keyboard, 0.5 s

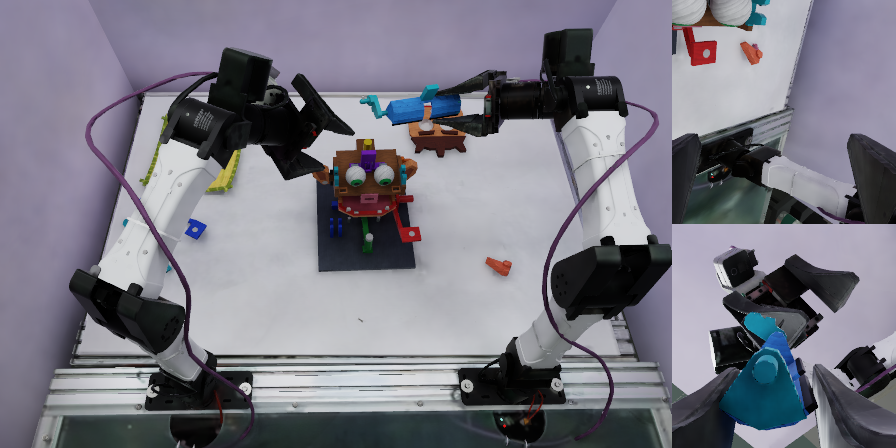R 176 559 532, -90 34 28, 9 77 -63, 38. L -3 602 484, 65 61 46, 56 -79 25, 81. Camera 954, 1 87 49, 100 -1 0

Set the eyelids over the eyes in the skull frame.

R> a26 f82 w63 k20 e9 l10 x38 L> a5 f31 w1 k3 q10 j3
